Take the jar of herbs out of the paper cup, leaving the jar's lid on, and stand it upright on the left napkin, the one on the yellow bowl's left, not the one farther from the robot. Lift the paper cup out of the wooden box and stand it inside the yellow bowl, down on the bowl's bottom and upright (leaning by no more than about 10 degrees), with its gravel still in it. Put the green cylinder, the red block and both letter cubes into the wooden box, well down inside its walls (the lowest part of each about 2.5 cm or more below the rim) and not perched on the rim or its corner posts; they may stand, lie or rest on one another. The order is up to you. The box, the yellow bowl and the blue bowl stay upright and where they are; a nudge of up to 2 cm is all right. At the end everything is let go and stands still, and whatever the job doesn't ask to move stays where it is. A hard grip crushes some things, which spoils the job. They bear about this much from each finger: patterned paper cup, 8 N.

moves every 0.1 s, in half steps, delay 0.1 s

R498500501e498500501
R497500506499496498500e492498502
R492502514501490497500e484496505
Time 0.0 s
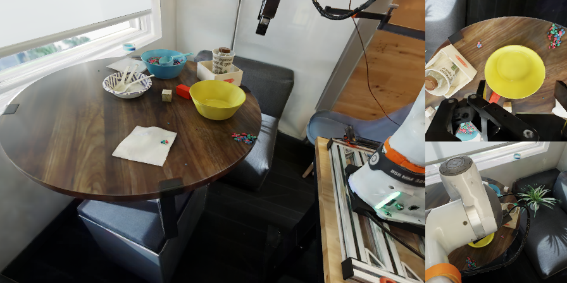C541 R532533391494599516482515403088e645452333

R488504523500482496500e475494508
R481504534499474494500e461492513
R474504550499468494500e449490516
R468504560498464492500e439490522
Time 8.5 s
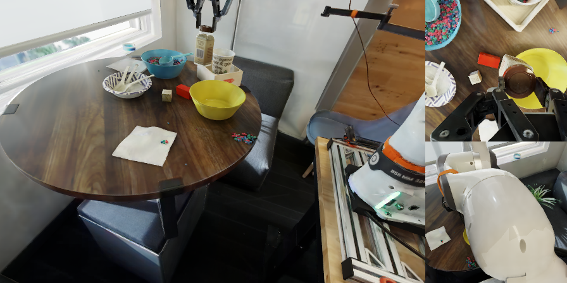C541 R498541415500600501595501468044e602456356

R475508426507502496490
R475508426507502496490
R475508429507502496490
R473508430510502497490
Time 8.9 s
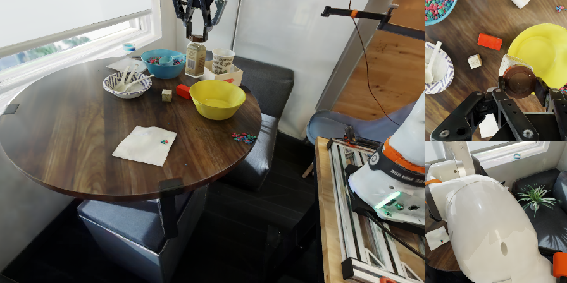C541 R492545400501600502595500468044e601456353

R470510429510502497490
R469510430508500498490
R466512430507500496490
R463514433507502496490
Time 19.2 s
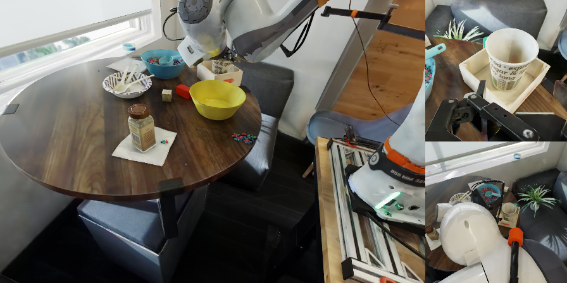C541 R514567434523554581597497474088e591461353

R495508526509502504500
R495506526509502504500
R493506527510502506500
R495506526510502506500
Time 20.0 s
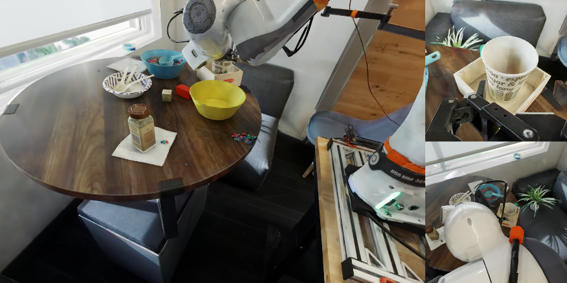C541 R517568438524551583597496474088e591461354

R484504509504502507500
R484504509504502507500
R484504509504502507500
R486502508
R488500507
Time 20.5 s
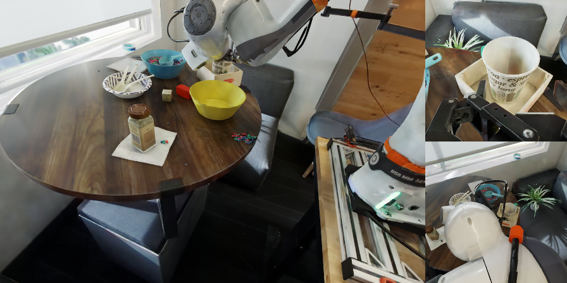C541 R516568439523550583596500473088e590461354

R490500503
R494500501
hold
hold
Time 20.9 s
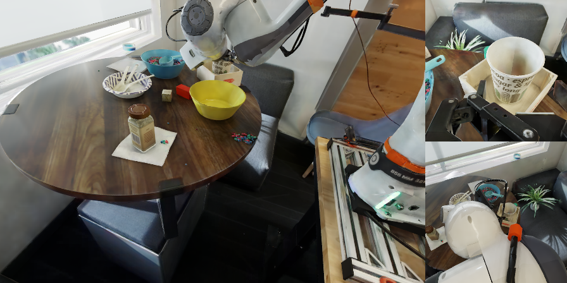C541 R514568440523550583596501473088e589462355

hold
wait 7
R508510521
R514524543
R519536563
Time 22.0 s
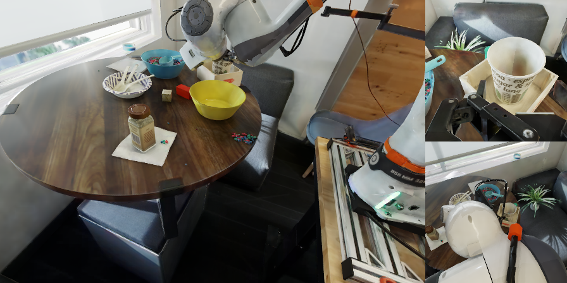C541 R515568442523550584596500473088e589463356

R518548575
R513544566
R505536553
R496524533
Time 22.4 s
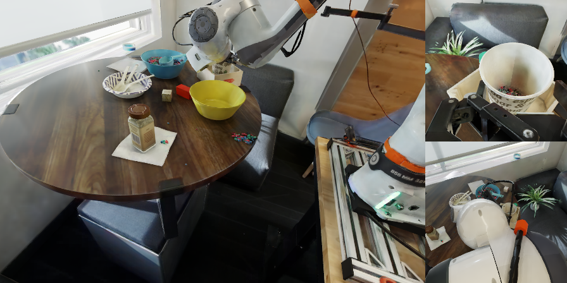C541 R519574451524550583596499473088e587464359

R492514518
R490508511
R492506510
R493506509
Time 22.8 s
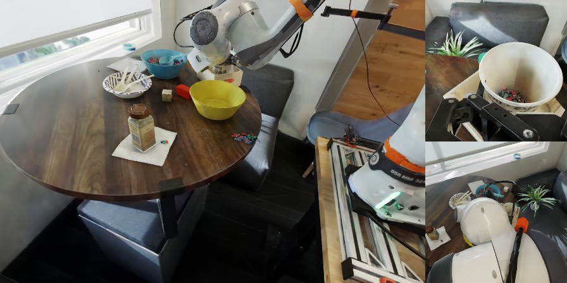C541 R519575453524550583596499473088e586465361

R493506509
R493506509
R492506507
R494506506500498500491
R495504503500498500491
R497502499500498500493
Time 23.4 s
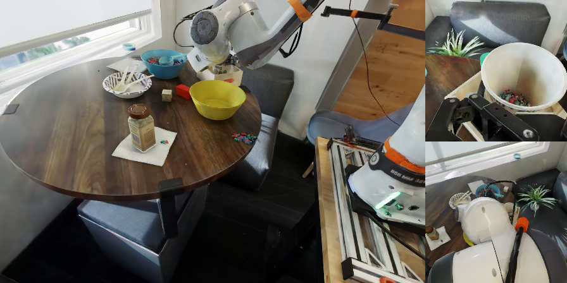C541 R519576454523550583596500473078e586466361

hold
R498498497
R501498497
hold
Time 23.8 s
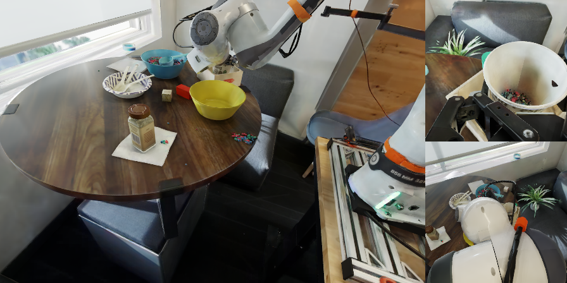C541 R518576454523550583597500474079e585466361

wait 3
R502484499
R502470499
R501442497
R502418496
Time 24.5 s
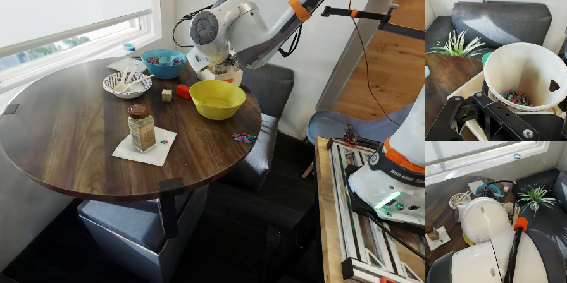C541 R518575454522550584597501474079e586465360

R505400488
R509394476
R511400456496502493500
R512410437496502493500
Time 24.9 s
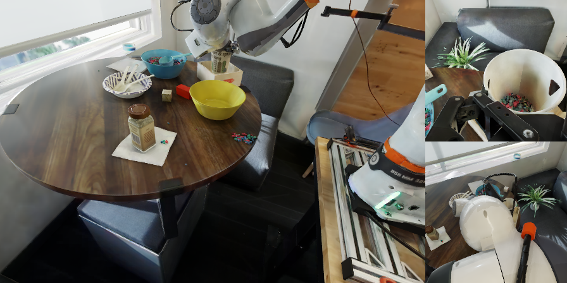C541 R516561454520549585597504475079e591461357

R512430414495502491500
R513448400497502490500
R515466391497502490500
R514480390495502491500
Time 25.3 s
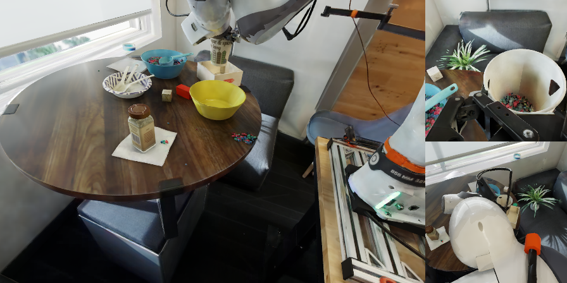C541 R513552443520549585597503475079e596458353

R515486391496502493500
R516490393496504493500
R517490395497504495500
R516490393498504497500
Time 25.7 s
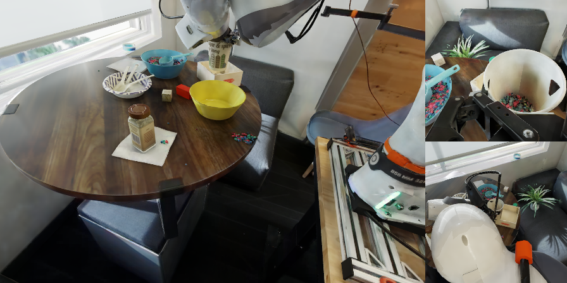C541 R511552428521550584597501476079e598457349

R516492393
R517492395498506497500
R517500398498506497500
R516508400498506497500
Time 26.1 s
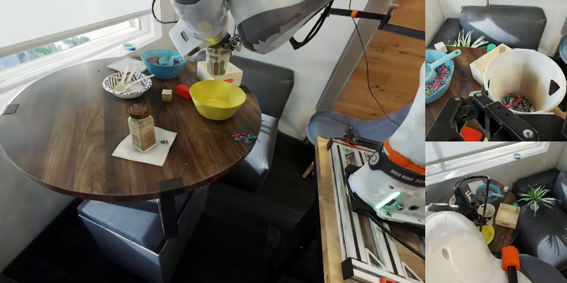C541 R510552415520550584597501476079e598456346

R519508429
R519522442
R519532454500506496500
R518540459500506496500
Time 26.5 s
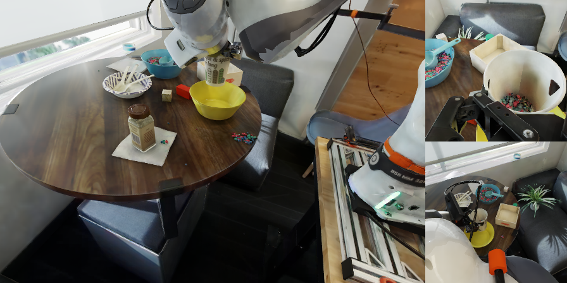C541 R509554405520550584597502476079e597457343

R518532467500506496500
R517530474500506496500
R518526480500506496500
R518524483500506496500
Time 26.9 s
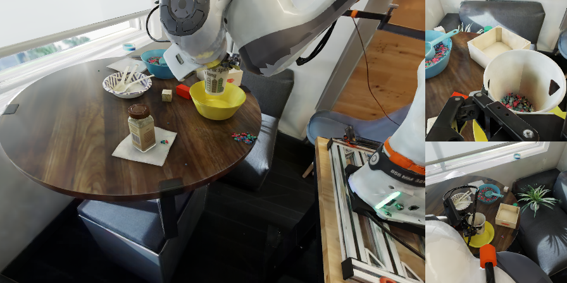C541 R509559401520550584597502476079e595458343

R517524485500506496500
R516522484
R514520485
R513518486
